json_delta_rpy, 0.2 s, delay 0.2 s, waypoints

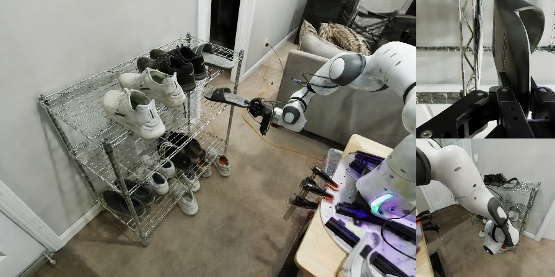R 688 -346 -103, 100 7 0, 0 -1 100, 15. Camera 220 673 661, 42 -58 -70, -79 -61 4

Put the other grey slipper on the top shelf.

{"arm": {"position": {"x": -2.6, "y": -1.1, "z": 9.4}, "rotation": {"roll": -0.8, "pitch": -0.5, "yaw": -0.6}, "grip": 0.00}}
